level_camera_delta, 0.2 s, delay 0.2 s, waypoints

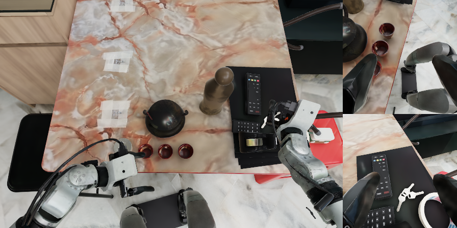R 332 592 243, 27 50 82, 95 1 -32, 67. L -67 611 73, 74 64 18, 25 -1 -97, 74. Camera 1080, 0 93 36, 100 0 0

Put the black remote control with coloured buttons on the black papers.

R501492502502500499501 L500500500500500500501
